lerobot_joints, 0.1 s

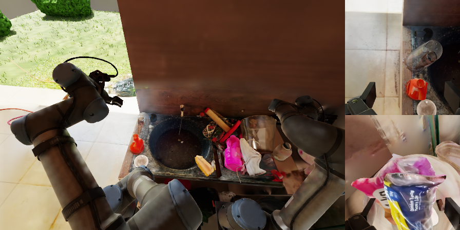R joints -117 -121 -84 -67 40 -247, 444 -900 191, -37 -67 -64, -71 65 -28, 87. L joints -44 -54 -110 -85 69 40, 378 365 421, 48 -2 -88, 1 -100 3, 87. Camera -121 25 931, 67 4 -74, 8 -100 2
{"right_j1.pos": -116.9, "right_j2.pos": -121.3, "right_j3.pos": -84.5, "right_j4.pos": -66.8, "right_j5.pos": 39.8, "right_j6.pos": -246.5, "right_grip.pos": 100, "left_j1.pos": -44.2, "left_j2.pos": -54.4, "left_j3.pos": -110.4, "left_j4.pos": -84.8, "left_j5.pos": 69.3, "left_j6.pos": 40.2, "left_grip.pos": 99}

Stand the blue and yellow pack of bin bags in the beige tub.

{"right_j1.pos": -114.0, "right_j2.pos": -118.2, "right_j3.pos": -81.9, "right_j4.pos": -75.8, "right_j5.pos": 40.1, "right_j6.pos": -242.0, "right_grip.pos": 100, "left_j1.pos": -44.2, "left_j2.pos": -54.4, "left_j3.pos": -110.4, "left_j4.pos": -84.8, "left_j5.pos": 69.3, "left_j6.pos": 40.2, "left_grip.pos": 100}
